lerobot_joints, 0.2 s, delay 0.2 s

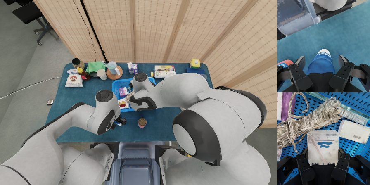R joints 12 22 17 -136 -15 156 -37, 435 5 38, 0 0 -100, 54 -84 0, 60. L joints -19 -34 -5 -175 -9 130 136, 218 145 145, -19 1 -98, 30 95 -5, 75. Camera 134 -1 871, 38 2 -92, 6 -100 1
{"right_j1.pos": 12.0, "right_j2.pos": 22.0, "right_j3.pos": 16.6, "right_j4.pos": -135.6, "right_j5.pos": -14.8, "right_j6.pos": 155.8, "right_j7.pos": -37.0, "right_grip.pos": 70, "left_j1.pos": -18.9, "left_j2.pos": -34.1, "left_j3.pos": -4.7, "left_j4.pos": -174.6, "left_j5.pos": -8.5, "left_j6.pos": 130.0, "left_j7.pos": 135.8, "left_grip.pos": 89}

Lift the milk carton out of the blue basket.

{"right_j1.pos": 8.2, "right_j2.pos": 8.8, "right_j3.pos": 21.9, "right_j4.pos": -136.1, "right_j5.pos": -4.1, "right_j6.pos": 143.5, "right_j7.pos": -42.1, "right_grip.pos": 23, "left_j1.pos": -18.8, "left_j2.pos": -36.1, "left_j3.pos": -4.7, "left_j4.pos": -173.9, "left_j5.pos": -8.2, "left_j6.pos": 127.3, "left_j7.pos": 135.6, "left_grip.pos": 89}
